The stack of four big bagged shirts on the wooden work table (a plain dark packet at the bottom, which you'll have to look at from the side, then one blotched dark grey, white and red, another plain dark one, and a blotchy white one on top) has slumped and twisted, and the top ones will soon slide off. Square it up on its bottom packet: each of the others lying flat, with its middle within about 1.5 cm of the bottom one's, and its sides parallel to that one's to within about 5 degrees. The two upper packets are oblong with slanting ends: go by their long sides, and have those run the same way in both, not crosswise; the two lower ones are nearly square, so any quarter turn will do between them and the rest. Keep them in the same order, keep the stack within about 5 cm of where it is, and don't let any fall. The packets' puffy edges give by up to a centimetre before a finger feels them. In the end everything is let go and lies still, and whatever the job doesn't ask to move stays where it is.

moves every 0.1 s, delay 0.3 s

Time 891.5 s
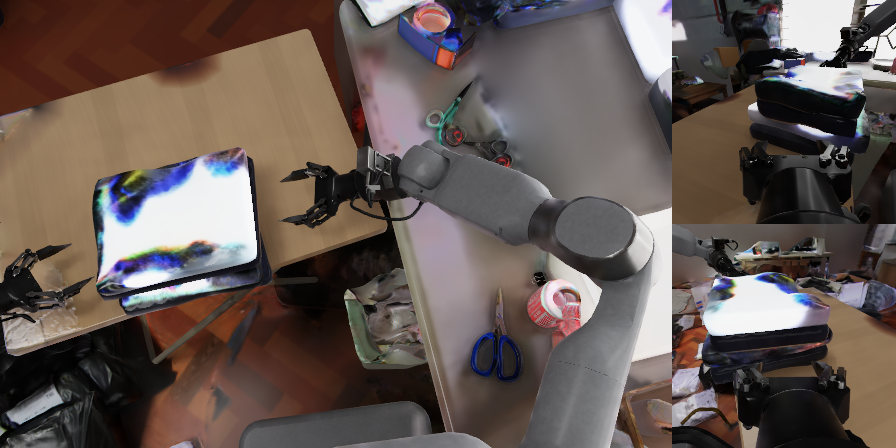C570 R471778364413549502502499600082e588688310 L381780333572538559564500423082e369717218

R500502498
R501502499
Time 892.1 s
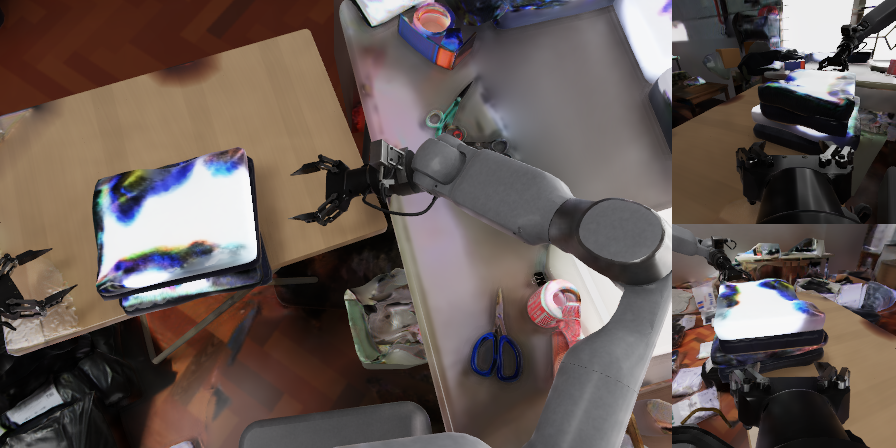C570 R475773364413549502501499600087e592685308 L377776330571538559564501423086e368714215

hold
hold
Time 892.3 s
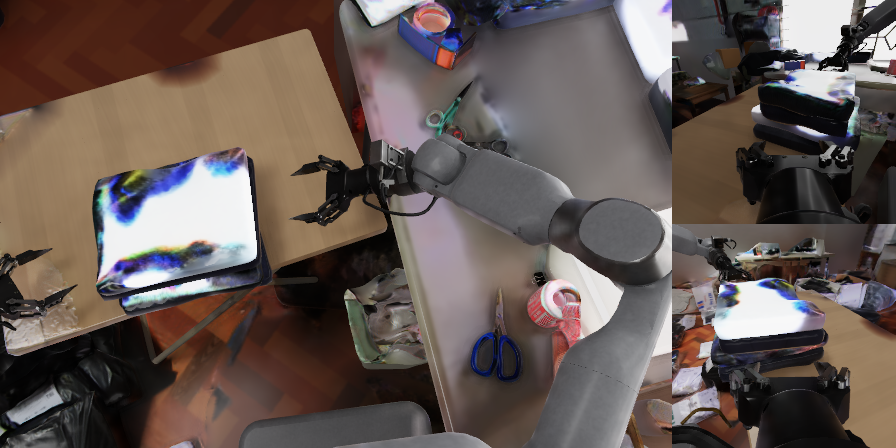C570 R475773364413550502502499600087e592685308 L377776330571538559564501423086e369714215

hold
hold
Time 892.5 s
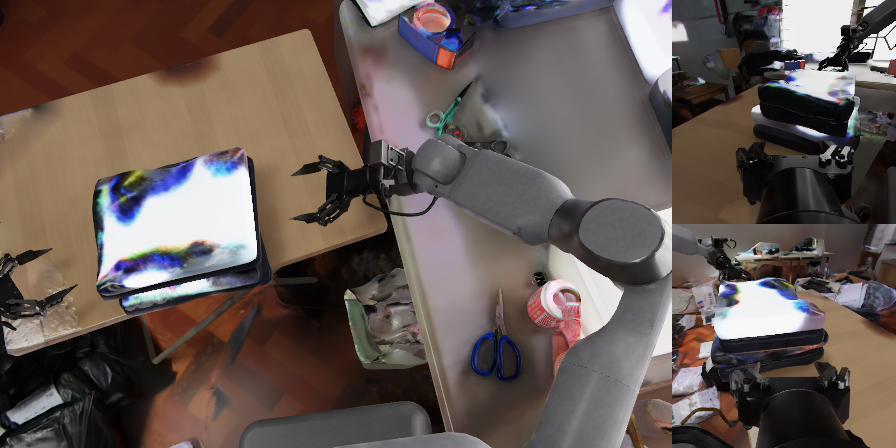C570 R475773364413550502502499600087e592685308 L377776330571538559564501423086e369714215

hold
hold
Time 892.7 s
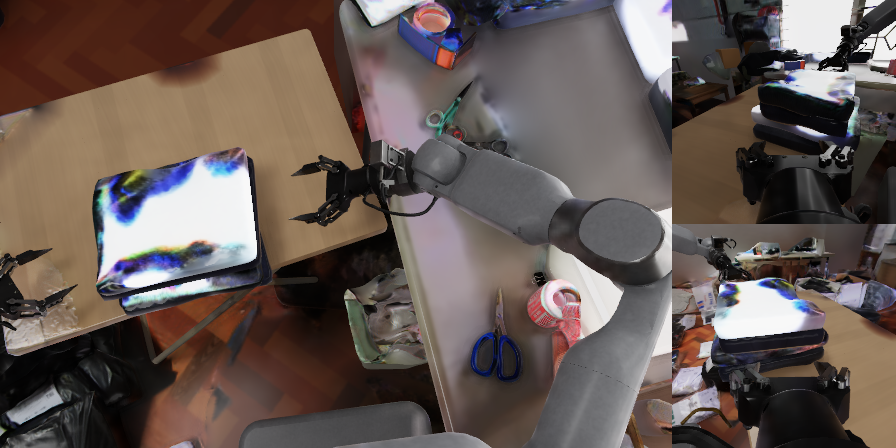C570 R475773364413550502502499600087e592685308 L377776330571538559564501423086e369714215

hold
hold
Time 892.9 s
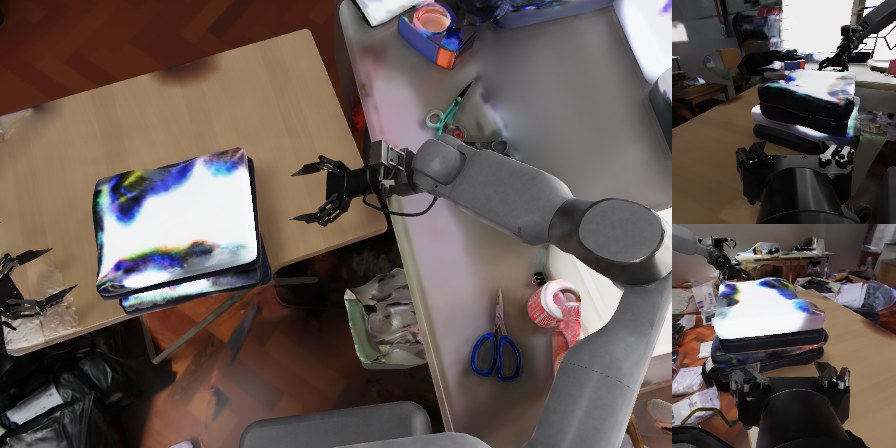C570 R475773364413550502502499600087e592685308 L377776330571538559564501423086e369714215

hold
hold
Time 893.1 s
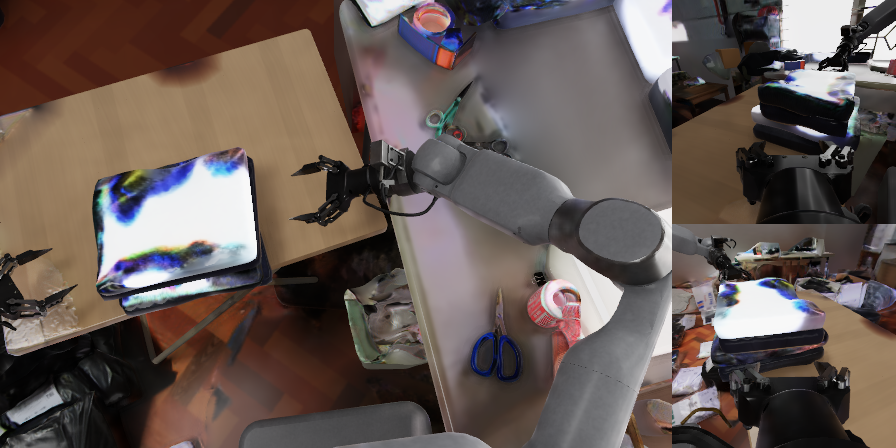C570 R475773364413550502502499600087e592685308 L377776330571538559564501423086e369714215

done
